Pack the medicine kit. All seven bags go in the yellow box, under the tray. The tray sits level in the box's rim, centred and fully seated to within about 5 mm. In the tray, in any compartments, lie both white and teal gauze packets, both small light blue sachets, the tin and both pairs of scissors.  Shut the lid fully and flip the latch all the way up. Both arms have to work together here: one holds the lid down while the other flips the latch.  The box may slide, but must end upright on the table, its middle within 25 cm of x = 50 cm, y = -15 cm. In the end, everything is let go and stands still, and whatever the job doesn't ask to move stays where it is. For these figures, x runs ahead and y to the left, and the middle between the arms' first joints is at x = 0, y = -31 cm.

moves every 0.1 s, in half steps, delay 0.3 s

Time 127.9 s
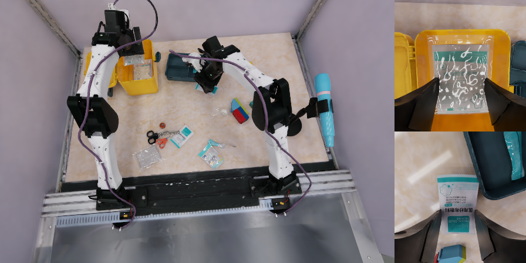C571 R503697374460590518545502589054 L423673405493571570599498512069

R495480510506498504490 L501442514516498501490
R493480510506498504490 L503444512516498499490
R495482508 L501454510514500499490
R496482506 L500476502508500499490
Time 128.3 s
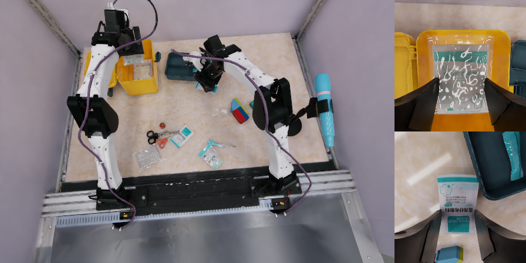C571 R503697375458589519544502590054 L422672405492571570599498513069

R498486504 L498482500
R500488502 L498484498
R500490502 L498488498
R500490502 L498496498
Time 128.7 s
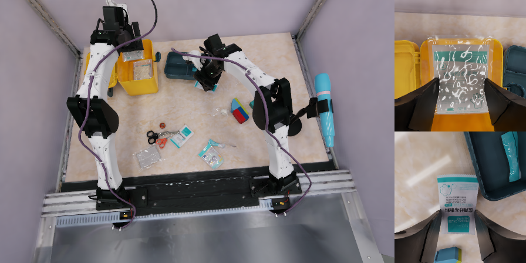C571 R502696376456588520543501590054 L423667407492567574599498513069

R500492500 L500506498
R502494498 L500512498
R502496498 L500510498
R502496498
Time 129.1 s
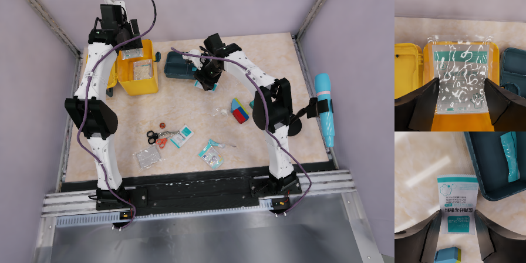C571 R502695376456587520543501590054 L423664407492565576599497513069

R502496498
R502496498
R502496498
R502496498
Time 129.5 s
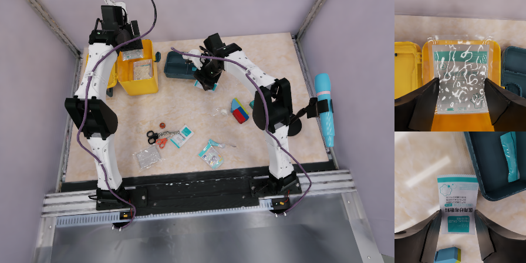C571 R502695376456587520543501590054 L423666407492566575599497513069

hold
hold
R502506496
R502506496
R502506496
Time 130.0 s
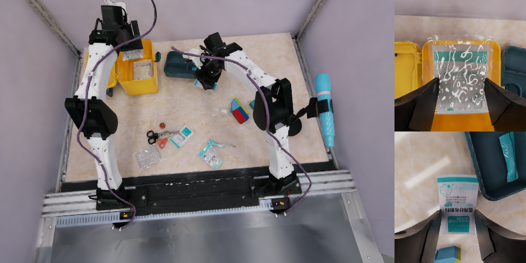C571 R502694377456587521543500590054 L423666407492566575599497513069

R502516496 L500530500492500501490
R502528494 L500562498486500501490
R500530496 L500570498484500501490
R500534498 L500600498480502500490
R498536500 L502630496474502502490
R498538498 L502634496472502502490
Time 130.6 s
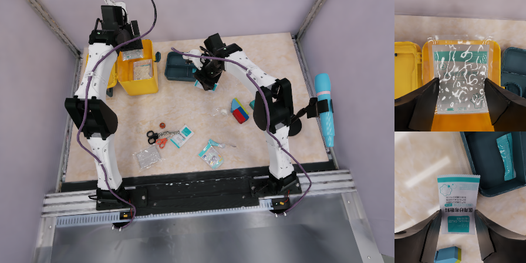C571 R502695376456587520543501590054 L423666407492566575599497513069

R498542496 L504644496472502502490
R498542498 L502640496472502502490
R498538498 L500618494476502502490
R498528498 L500610496482502503490
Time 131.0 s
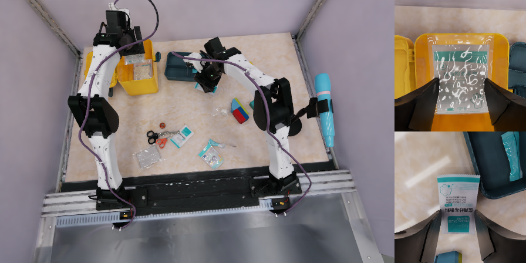C571 R502699376456587520543501590054 L423675406492571570599498513069

R496520500 L500602496486502501490
R498518500 L500584496490502501490
R497518484 L500568498492502501514
R496518472 L500550500494502502511
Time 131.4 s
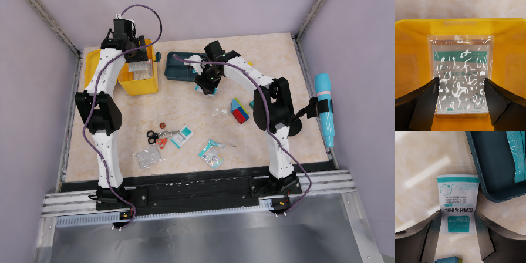C571 R502702375456587521543500590054 L423687406492576564599500513069

R497516466 L500544500494502502510
R494508477 L500548498492502501500
R491504483 L500548494492502501500
R487508481 L501542492492500501500
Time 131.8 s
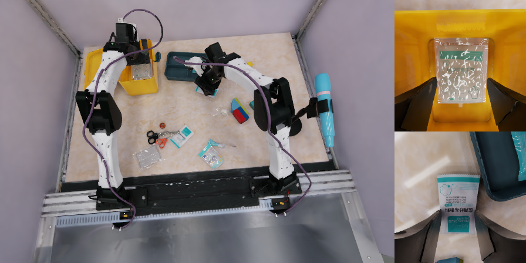C571 R503703374456587520543501590054 L423691406492576564599500513079

R488512473 L499526492494500502500
R486514471
R486512471 L498490504
R488512477 L500488504
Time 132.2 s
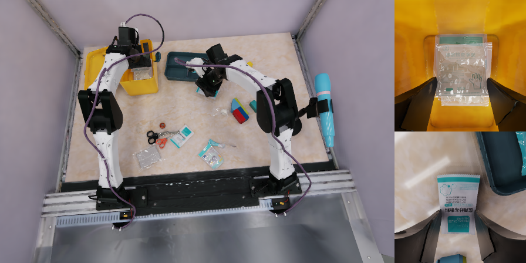C571 R504702372455587521543500590054 L423697405492579561599500512079

R489512483 L500488502
R489512489 L500488504
R491514489 L500488504
R491516489 L500488502
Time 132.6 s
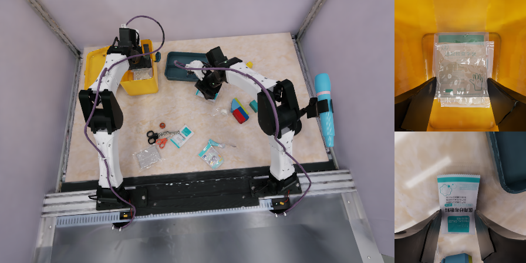C571 R503702369455587521543501590054 L423698405492579561599500512079

R491516489 L500488502
R493514489 L500490502
R496512494 L500492502
R502510498 L500492500
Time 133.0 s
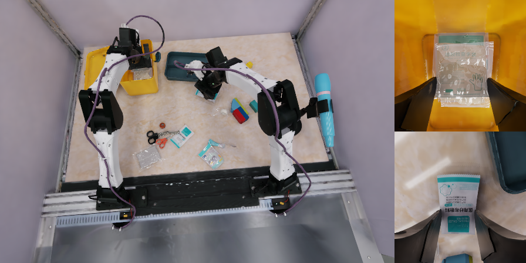C571 R503702369455587521543500590054 L423698405492579561599500512079

R504508500
R502506500
R502506498
R502508498
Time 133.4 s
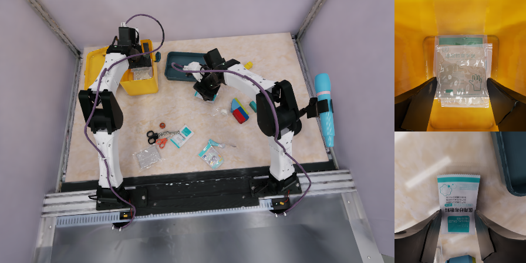C571 R502703368456587521544500590054 L423697406492578562599500512079

R502508498
R502506500
R500504500
R500504500
R500504500
R502504500
R500504500
hold
R500504500
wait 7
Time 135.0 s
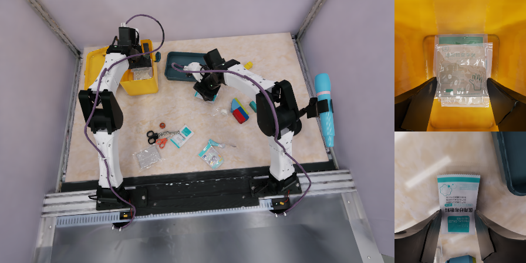C571 R502703368456587521544500590054 L423697405492579561599500512079

L500496502
L500496502
R500476502 L502452502508500499500
R500454502 L502406502516500499500
R502428500 L500364504524500500500
R502408500500502500490 L500338506528500498500
R506396494500504500490 L500338506528500498500
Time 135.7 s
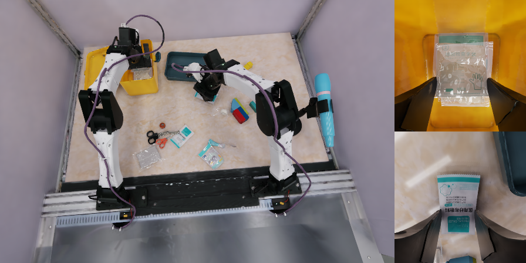C571 R502703368456588521544501590054 L423696405492579561599500512079

R511386489500506500490 L499348508526500500500
R528398478500508500490 L503368508526502500460
R543410469500510498490 L506384504526504500460
R553420466502510500490 L508394503524504500460
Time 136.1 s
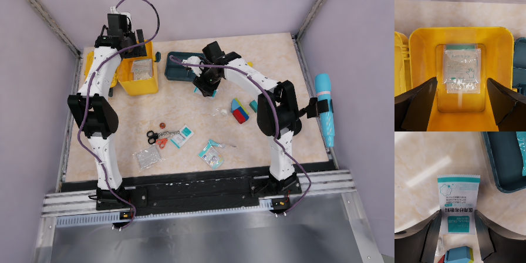C571 R501695369456587521544501590054 L423673405493570571599498512079

R561436463502510500490 L538424503520506502482
R571452461500510498490 L568454505514508501487
R569460465498510498490 L588480505508510501500
R567462469500510498490 L598496506506508500500
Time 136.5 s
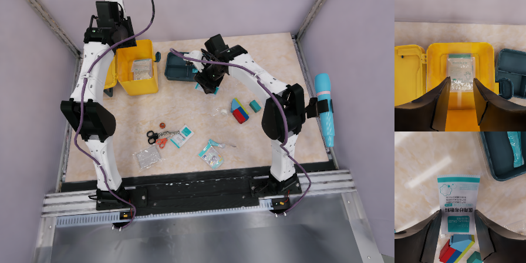C571 R504685366456587522546501589054 L423657405493562578599496511031

R565464469502508500490 L592504507506504500500
R567466467502508500490 L584512509
R563464489504508500490 L581520510506498498500
R557460510504506500490 L585528513506498498500
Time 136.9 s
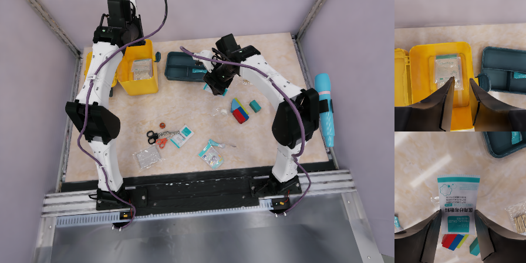C571 R513682362458588523550501586054 L437654404499560580600497503023

R552464522504504500490 L585536517506498498500
R546470528502504500490 L587546519506498498500
R538482529502504502490 L589556521
R532496527 L590566523504498498500
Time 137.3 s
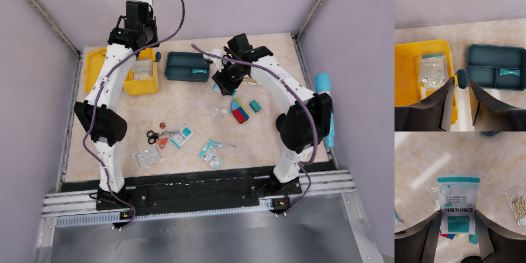C571 R522679362460588526555501583054 L450654402501559581600498500023

R528516524496502502490 L586580523
R524522528498504500490 L585580523502498498500
R520524530500504502490 L579576522504498498500
R510510523 L566594523500498500500
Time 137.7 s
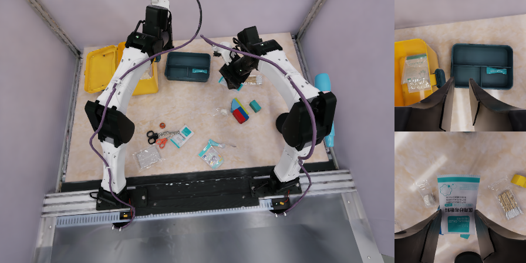C571 R528677367461587529559500581054 L464657400504558582600499496023

R504498520 L554608522496498502500
R501490514 L544616522494498504500
R499488510 L531602520494498504500
R499488510 L519596518
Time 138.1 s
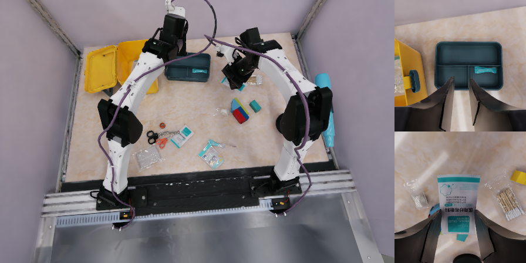C571 R531682370463589527561502579054 L475664400506557582600499493023

R499488508 L513586517
R499488508 L511580517
R500490506 L511564519504498498500
R500492504 L512548521508498497500
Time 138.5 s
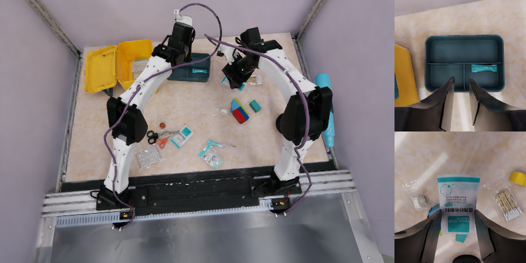C571 R531682370462588528561501579054 L479674400506561579600501492023

R500494502 L512542521508498497500
R500496500 L513538519506498496500
L513532519506498496500
L513532517506498496500
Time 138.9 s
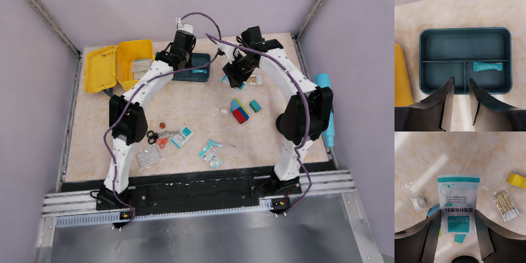C571 R531682371461588529561501580054 L479683400505562578600502492023

L511540515
L509540513
L509532513
L509528513
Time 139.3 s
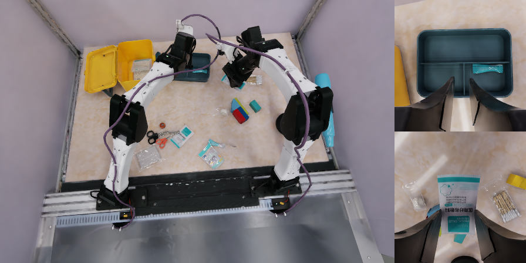C571 R531681371461587529560501580054 L479684401506561579600501492023

L509528513
L509528511
L509526511
L507526511
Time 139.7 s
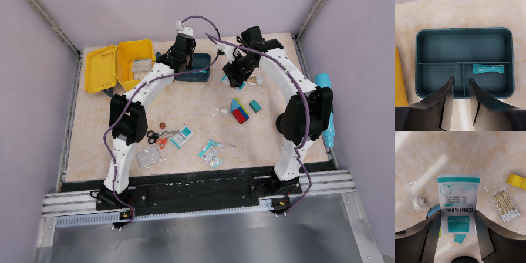C571 R531681371461587529560501580054 L479685401506561579600501492023

L506528506
L504526502
L502514500
hold
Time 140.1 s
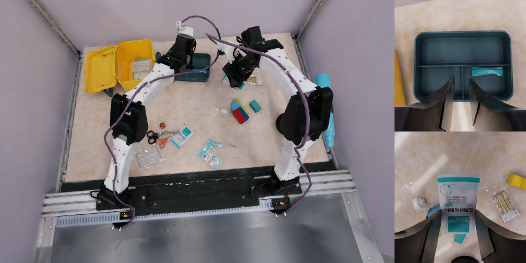C571 R531681371461587529560501580054 L480686402506559580600500492023

L500492502
L498492502
L498492502
L498492502
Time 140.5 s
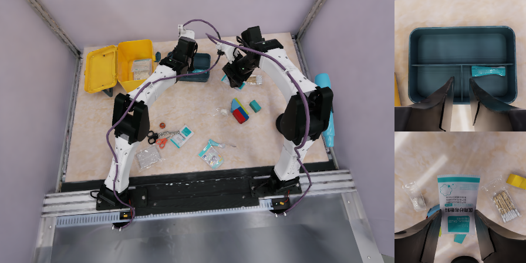C571 R531681371461587529560501580054 L480690402506560580600501492023

L498492502
L500492500
L498492500
L498492500
L500492500
L500492500
L500492500
L498492500
L500494500
L498494500
L500494500
L500494500
L500494500
L500494500
L500516502
L502532502
L502538502
L502546500
L502548502
L502550502
L502550500
